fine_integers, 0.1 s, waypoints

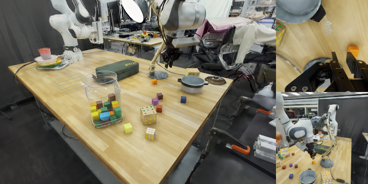R 586 -130 127, 16 -6 -99, 33 95 0, 23. Camera 115 524 395, 65 -58 -49, -67 -74 -2
58642,-12994,12653,4918,29334,-469,2286

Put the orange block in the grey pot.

63738,-7877,8666,6009,28337,-801,5189
